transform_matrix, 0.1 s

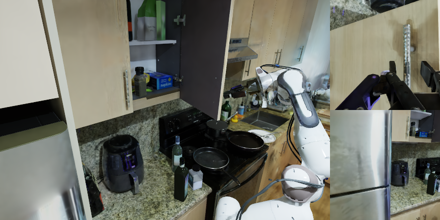R 273 -312 710, 75 55 -38, -59 81 0, 42. Camera -249 560 1019, 70 -61 -38, -65 -76 0
matrix: -0.310 -0.589 0.746 0.273 -0.224 0.808 0.545 -0.312 -0.924 0.002 -0.382 0.710; gripper: 0.042

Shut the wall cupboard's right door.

matrix: -0.306 -0.591 0.747 0.280 -0.220 0.807 0.548 -0.307 -0.926 0.004 -0.377 0.710
